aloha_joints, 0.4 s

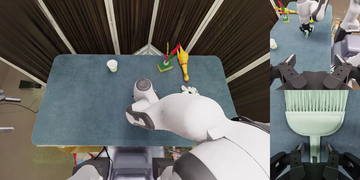R joints 14 20 8 -139 -8 159 73, 446 -58 21, 0 0 -100, -100 -3 0, 47. L joints 1 -36 38 -130 -21 81 68, 292 378 439, 10 -71 -70, -99 -14 0, 85. Camera 224 -16 849, 37 -1 -93, 1 -100 1
[0.024, -0.620, 0.672, -2.263, -0.360, 1.420, 1.184, 1.00, 0.236, 0.351, 0.145, -2.428, -0.139, 2.769, 1.265, 0.55]

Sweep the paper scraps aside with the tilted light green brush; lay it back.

[0.024, -0.620, 0.672, -2.263, -0.360, 1.420, 1.184, 1.00, 0.219, 0.210, 0.175, -2.443, -0.081, 2.647, 1.227, 1.00]
